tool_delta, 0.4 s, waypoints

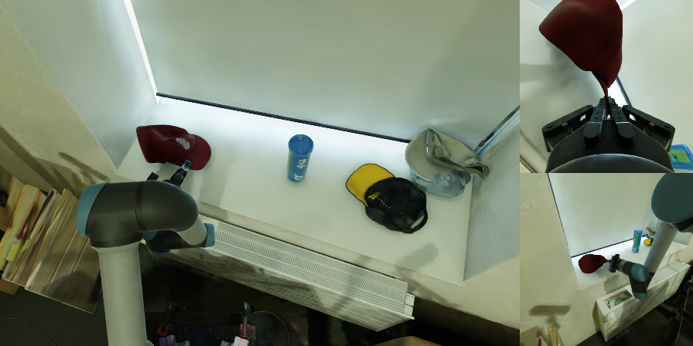R -255 1185 640, 31 30 90, 50 -86 11, 4. Camera 1257, 0 89 46, 100 0 0

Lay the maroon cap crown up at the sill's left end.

R499498501500500499497
